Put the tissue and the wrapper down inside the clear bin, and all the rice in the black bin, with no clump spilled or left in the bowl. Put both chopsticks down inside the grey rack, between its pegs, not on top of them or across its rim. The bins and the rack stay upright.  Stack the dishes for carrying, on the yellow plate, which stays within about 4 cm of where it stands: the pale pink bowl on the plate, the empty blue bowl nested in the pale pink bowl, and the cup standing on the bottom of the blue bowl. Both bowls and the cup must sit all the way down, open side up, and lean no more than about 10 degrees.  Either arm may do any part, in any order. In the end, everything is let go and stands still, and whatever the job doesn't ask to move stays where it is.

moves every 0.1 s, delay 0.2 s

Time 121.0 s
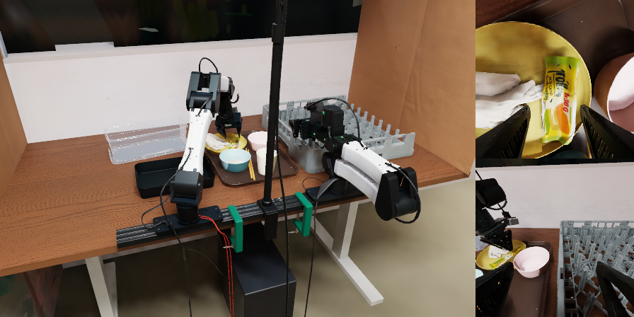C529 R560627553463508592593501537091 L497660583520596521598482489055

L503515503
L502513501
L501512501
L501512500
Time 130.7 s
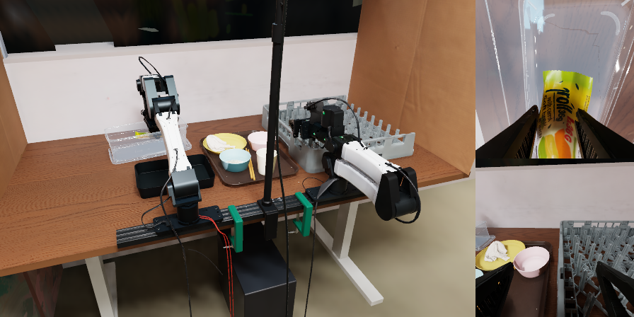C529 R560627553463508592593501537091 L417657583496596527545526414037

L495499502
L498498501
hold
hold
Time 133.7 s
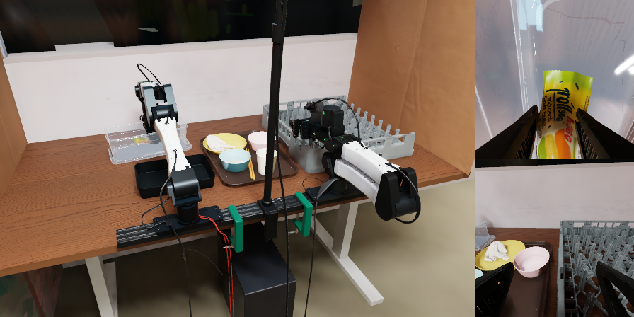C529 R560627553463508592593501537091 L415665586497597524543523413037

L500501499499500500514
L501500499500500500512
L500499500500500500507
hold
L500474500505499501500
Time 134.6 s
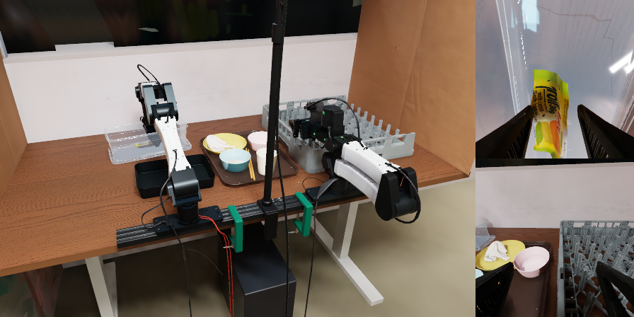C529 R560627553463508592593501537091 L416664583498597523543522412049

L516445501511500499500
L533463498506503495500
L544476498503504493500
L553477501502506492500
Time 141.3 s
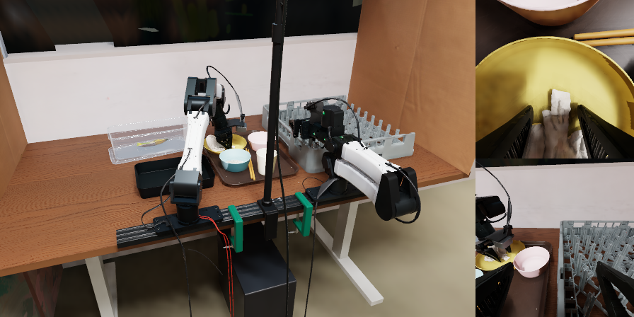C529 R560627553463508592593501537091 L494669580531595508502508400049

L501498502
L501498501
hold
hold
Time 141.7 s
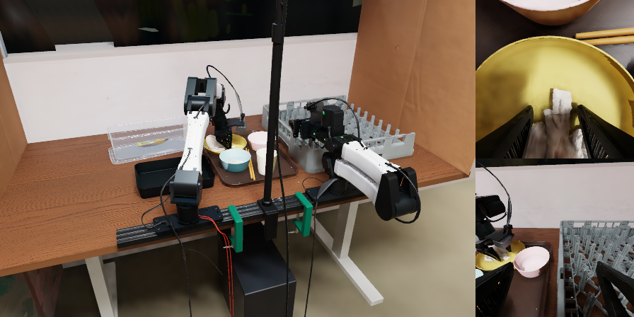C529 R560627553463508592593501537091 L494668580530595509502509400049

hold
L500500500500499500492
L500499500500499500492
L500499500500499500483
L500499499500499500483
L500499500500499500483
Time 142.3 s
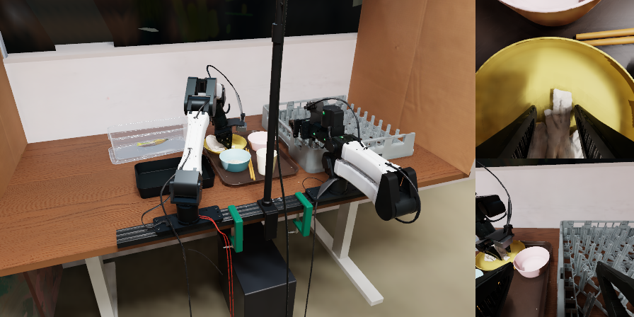C529 R560627553463508592593501537091 L494668580530595509502509400038

L500500499500499500483
L500500499500500500486
L500500498500500500489
L500500499500500500494
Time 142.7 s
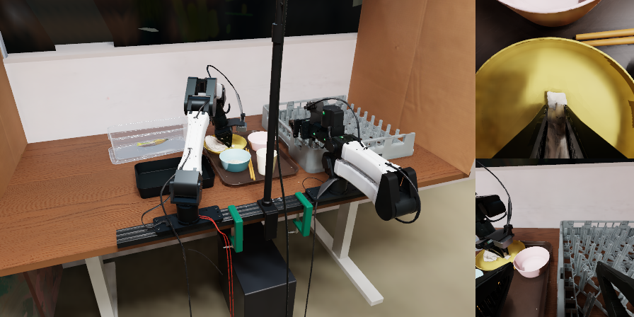C529 R560627553463508592593501537091 L494668580530595509502509400016

L499500498500500500494
L500499499500500500494
hold
hold
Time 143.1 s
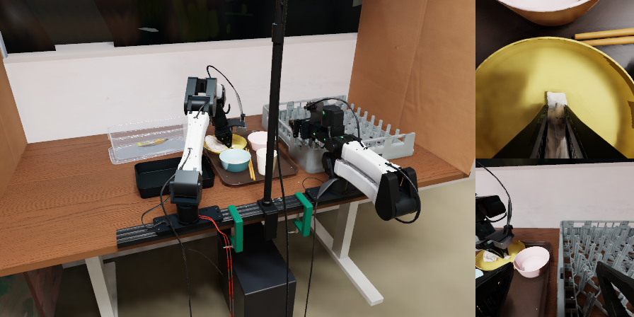C529 R560627553463508592593501537091 L494668580530595509502509400015

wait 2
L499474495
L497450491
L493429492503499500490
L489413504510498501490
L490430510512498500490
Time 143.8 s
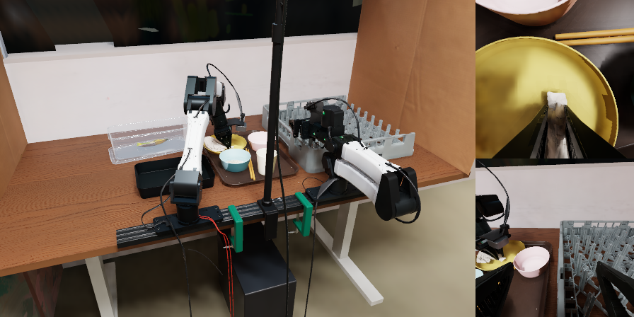C529 R560627553463508592593501537091 L494664574529596502502501400015

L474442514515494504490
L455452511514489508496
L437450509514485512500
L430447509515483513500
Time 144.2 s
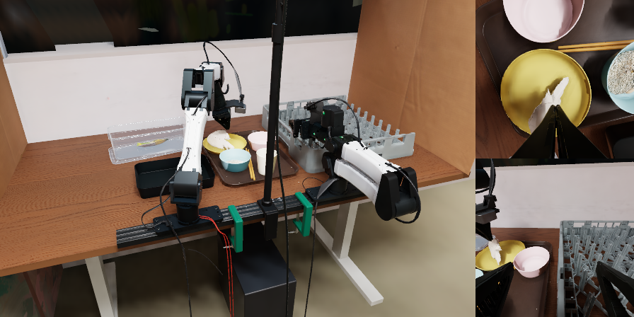C529 R560627553463508592593501537091 L491645575527596511503510401000

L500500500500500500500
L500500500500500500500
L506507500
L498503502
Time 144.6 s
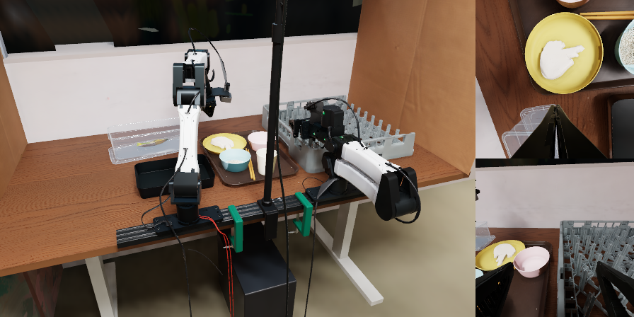C529 R560627553463508592593501537091 L477634576517596523513521403000

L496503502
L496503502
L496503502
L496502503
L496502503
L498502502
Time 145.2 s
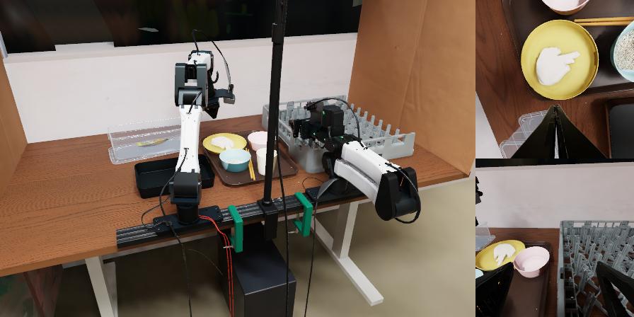C529 R560627553463508592593501537091 L479635576518596522512520403000

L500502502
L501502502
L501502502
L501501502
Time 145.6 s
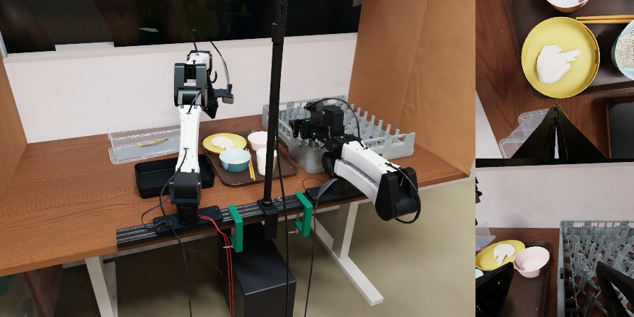C529 R560627553463508592593501537091 L478635576518596522513520403000

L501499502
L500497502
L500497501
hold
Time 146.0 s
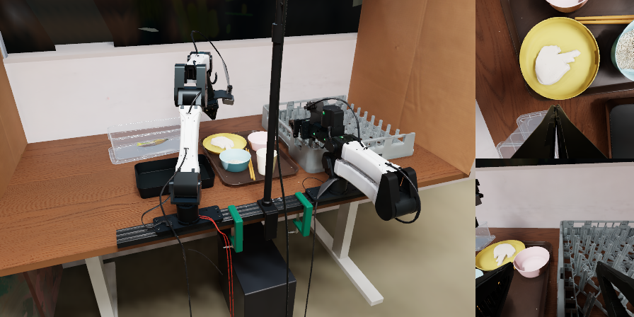C529 R560627553463508592593501537091 L478636576519596521513519403000

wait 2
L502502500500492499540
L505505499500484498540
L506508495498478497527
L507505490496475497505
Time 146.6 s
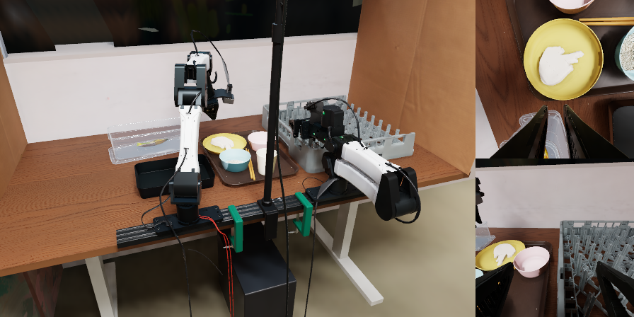C529 R560627553463508592593501537091 L479636578519595524516521403028

L508497491499473498500
L509493491500473499500
L508494490500472499500
L506496491500471499500
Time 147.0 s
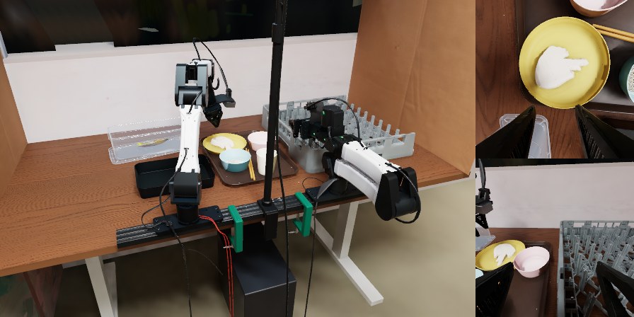C529 R560627553463508592593501537091 L480642578517596524539516409044

L505498491499471499500
L505498491499471499500
L505497492500471499500
L505497492500471499500
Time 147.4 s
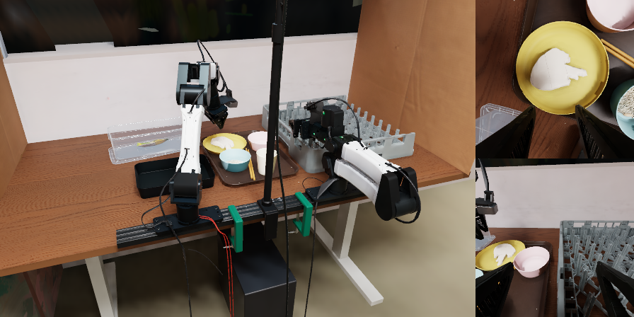C529 R560627553463508592593501537091 L483644577513596526562512423044

L505496492500471499500
L505496492501471499500
L504496493501471500500
L504497492501471500500
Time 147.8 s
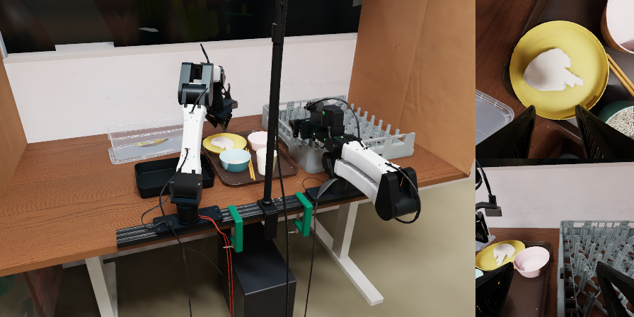C529 R560627553463508592593501537091 L485647576509596527581508442044

L504497493501471500500
L503498493500471500500
L503499493501471500500
L503502493500471500500
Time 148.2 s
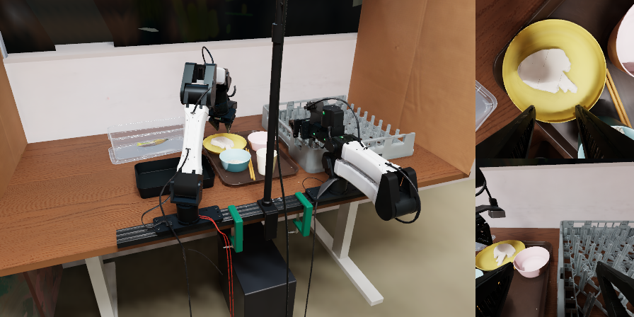C529 R560627553463508592593501537091 L488649576505596527594505466044

L503504493500471500500
L503506493499471500500
L502509493498472501500
L502511493498474501500
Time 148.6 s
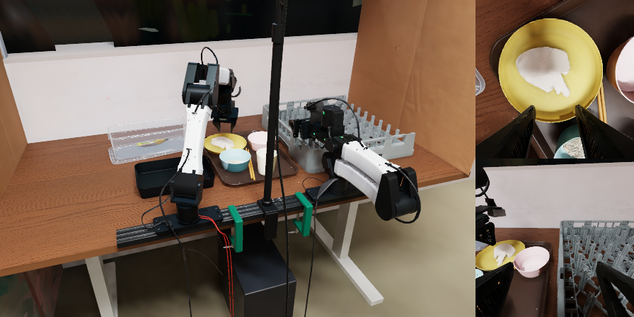C529 R560627553463508592593501537091 L490649575501596528600501493044

L501510496499478502500
L501508497499479502500
L501507497499479502500
L502506498500481502500
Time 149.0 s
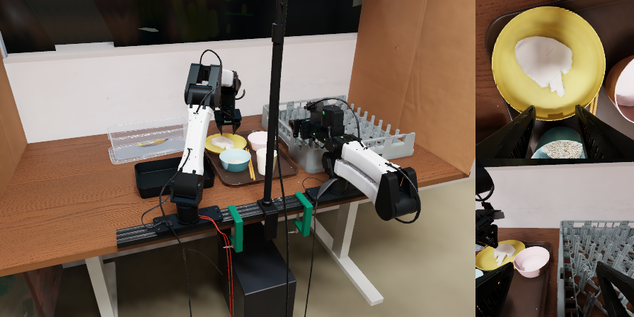C529 R560627553463508592593501537091 L492651573497597525599499516044

L501503499500487503500
L499501499501492504500
L498500500501496504500
L497500499501498505500
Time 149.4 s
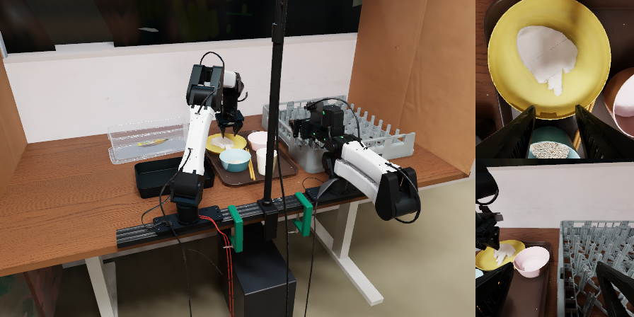C529 R560627553463508592593501537091 L493653573495597523595497532044

L498500499501499505500
L498500499501500505500
L498500499501500504500
L498501499
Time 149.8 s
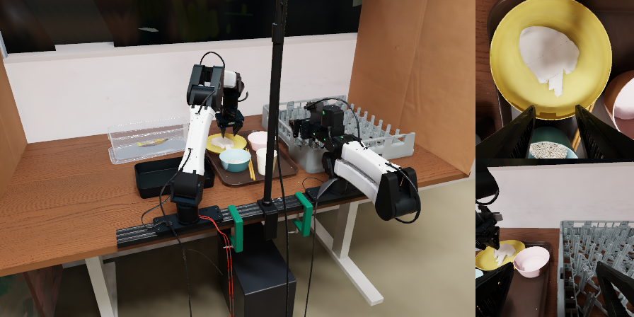C529 R560627553463508592593501537091 L493653573494597523594498535044

L498501499
L499501499
hold
L500501499
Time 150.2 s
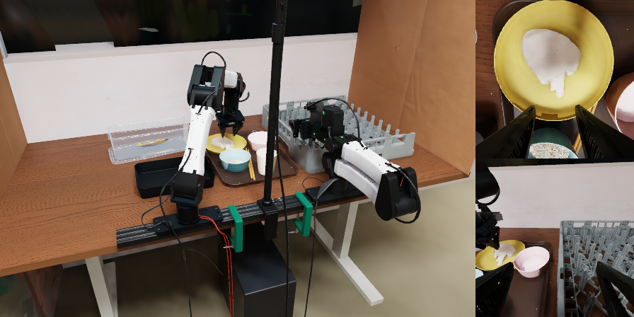C529 R560627553463508592593501537091 L492653573491597524594500535044

L500501498
L500514501
L500524502498500500500
L499529501497501500500
L499525499496500500500
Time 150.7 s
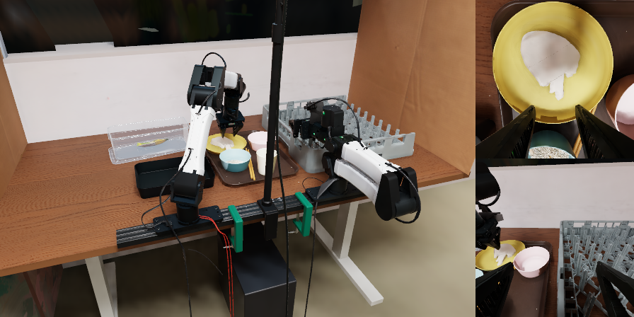C529 R560627553463508592593501537091 L493654574491596525594500535044

L498522498497501500500
L499519500
L498519499
L498519498496501500500
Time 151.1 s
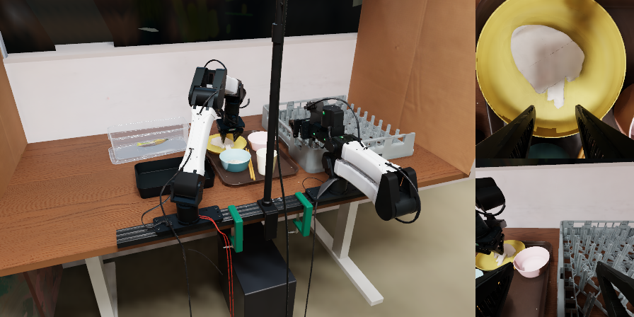C529 R560627553463508592593501537091 L493660575491596525594500535044

L497518498496501500500
L498516499497501500500
L499513501
L498513500
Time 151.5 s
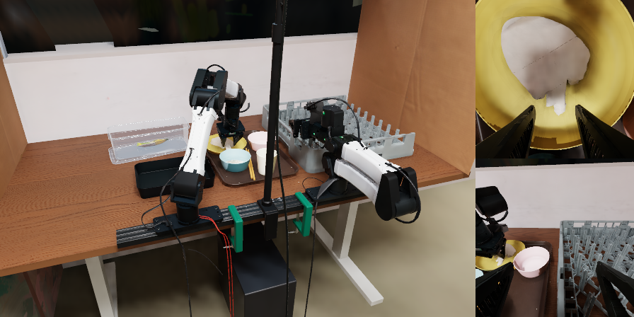C529 R560627553463508592593501537091 L493665575490597524594501535044

L498513499
L498511498
L498509498
L497508498
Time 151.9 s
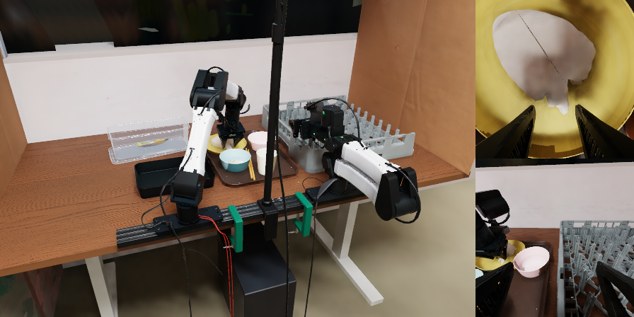C529 R560627553463508592593501537091 L493667576490597524594501535044

L497507498
L498507498
L499506498
L500505498
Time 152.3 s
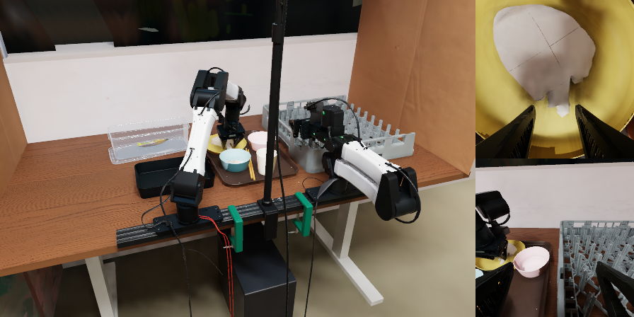C529 R560627553463508592593501537091 L493667575490597523594501534044

L500502499
hold
hold
L500500500500500499492
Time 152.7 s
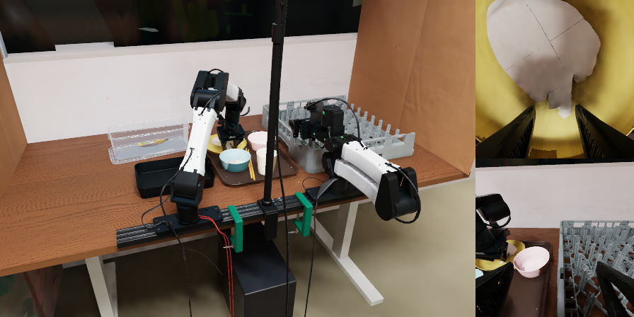C529 R560627553463508592593501537091 L493669575490597522594502533044

L499500500500500499492
L499499500500500500483
L499499500500499500483
L499498501500499500483
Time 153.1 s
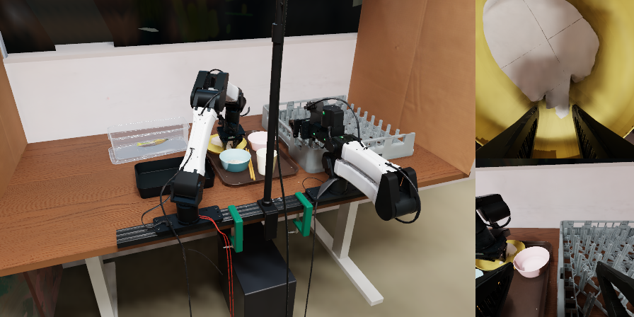C529 R560627553463508592593501537091 L493669575491597522594501533033

L500498501500499500486
L500498501500499500487
L500498501500500500492
L500498501501500500492
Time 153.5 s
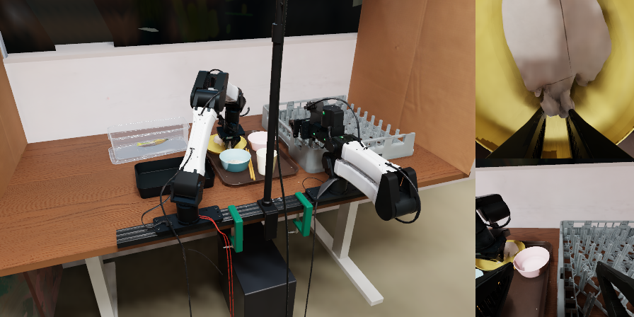C529 R560627553463508592593501537091 L493669575491597522594502533020

L500498502501500500492
L500498501
L501498501
L501498501
L501498501
L500499501
L501499501
L501499501
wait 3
L500499500500500500521
L500498500500500500521
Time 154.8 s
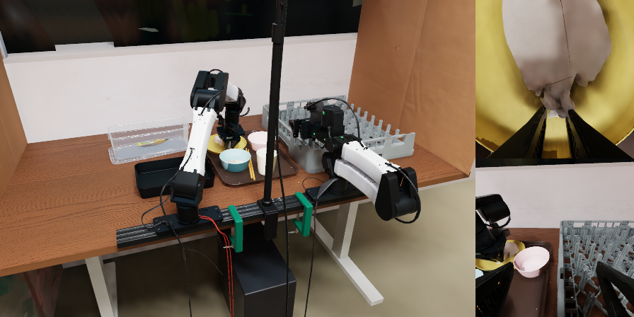C529 R560627553463508592593501537091 L493669575491597522594501533020

L499498503500506500513
L497498505500512500500
L496499507500517500500
L495499509500520500500
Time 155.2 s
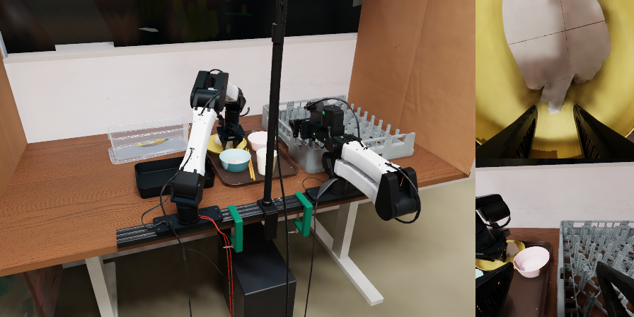C529 R560627553463508592593501537091 L493669575491597522595502531039

L496499508500522500500
L497499509500523500500
L499499507500517500500
L501499505500511500500
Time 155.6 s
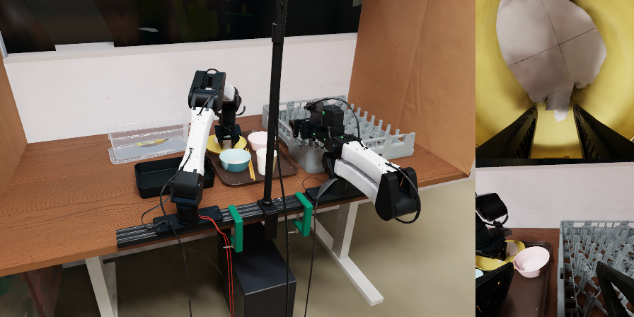C529 R560627553463508592593501537091 L491669577495597523599502515039

L502501503500507499500
L502501503500504499500
L501501503500503499500
L501501503
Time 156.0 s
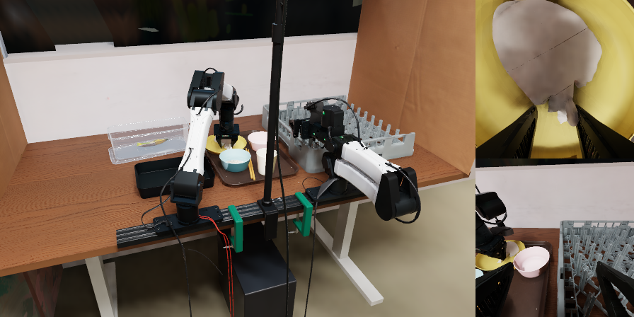C529 R560627553463508592593501537091 L491668578498597523600501505039

L500501503
L500502501
hold
hold
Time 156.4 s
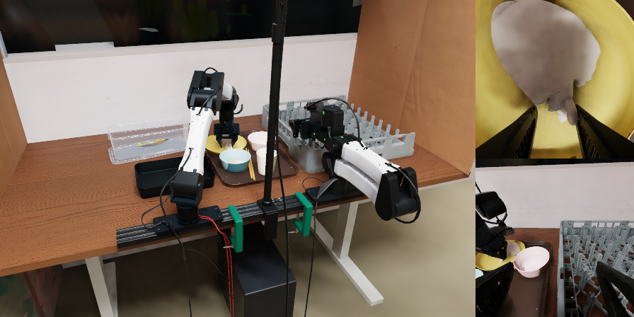C529 R560627553463508592593501537091 L491668578499597524600501503039

hold
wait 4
L501500503500500501495
L502500506500500501495
L502499505500500500495
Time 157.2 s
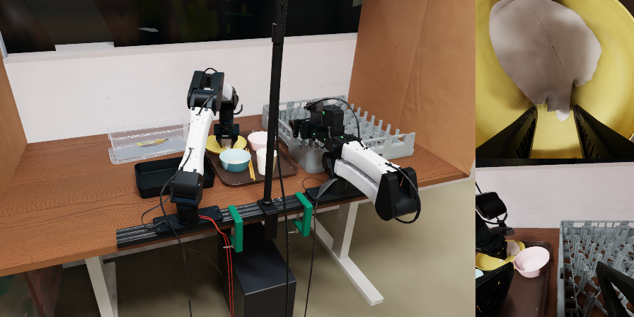C529 R560627553463508592593501537091 L491669579499597524600500502039

L501499501499500501495
L501498499499500501495
L501499499500500501495
L500499499500500501495
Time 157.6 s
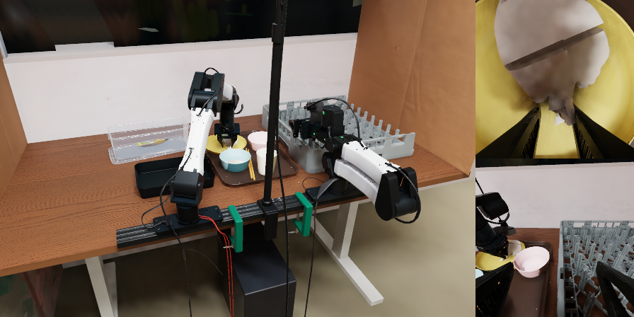C529 R560627553463508592593501537091 L491669580499597524600500502031

L500499498500500501495
L500499499500500500495
L501499499500500500495
L501500498500500500495
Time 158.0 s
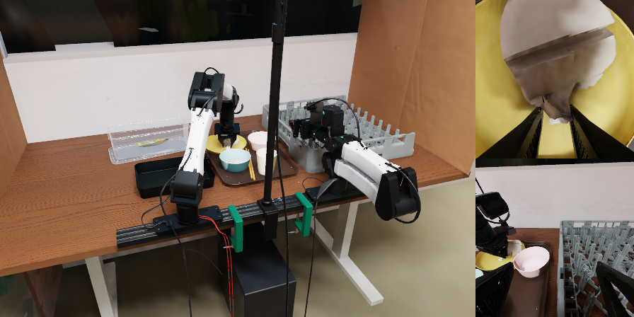C529 R560627553463508592593501537091 L491669580499597524600500502027

L500499499500500500508
hold
hold
L500499499500500500505
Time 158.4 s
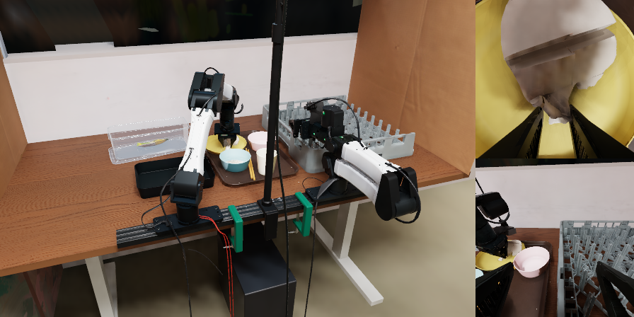C529 R560627553463508592593501537091 L491669580499597524600500502027

hold
L500482499
L500465499
L500448505503504500500
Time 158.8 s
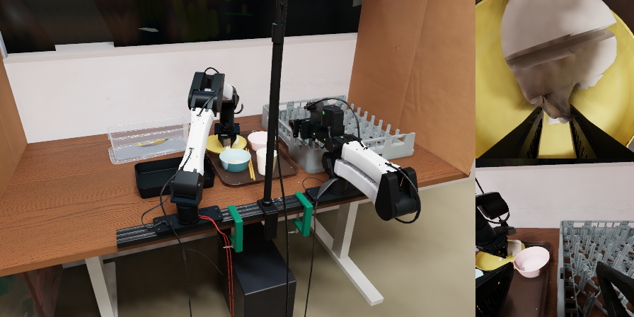C529 R560627553463508592593501537091 L491669580499597523600501502027

L501437513508508499500
L500437513510514500500
L498439512510517500500
L496442511510519500500
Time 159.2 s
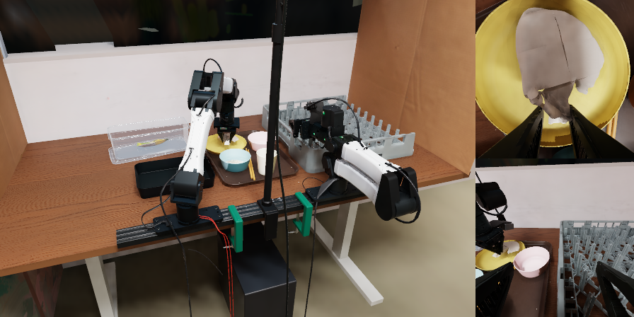C529 R560627553463508592593501537091 L491660578498598519600503498026

L495445510509520500500
L495445509509521500500
L496444508510522500500
L498456507509516499500
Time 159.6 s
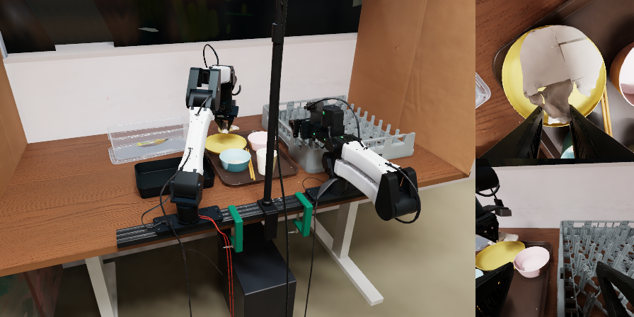C529 R560627553463508592593501537091 L489648580500597522598504481026

L500467505507510499500
L501476504506506498500
L501479503505504498500
L501481503505502498500
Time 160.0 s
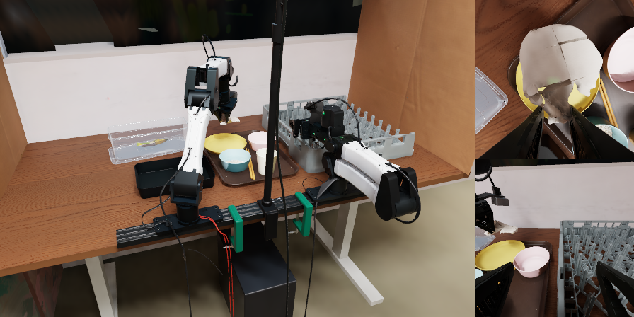C529 R560627553463508592593501537091 L489640581503597525595506468026

L500481504505501498500
L500482503505501498500
L500485503504500499500
L500491502
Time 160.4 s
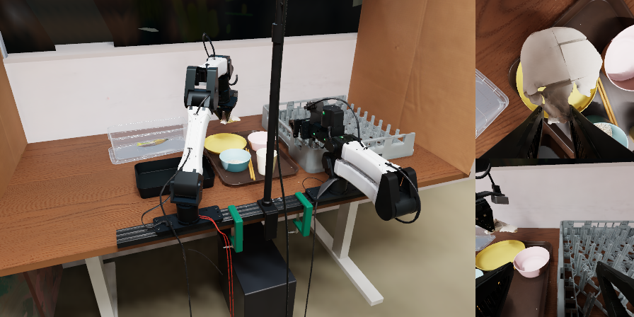C529 R560627553463508592593501537091 L489638581504596527594506466026

L501498501
L500503499
L500503499
L500503499
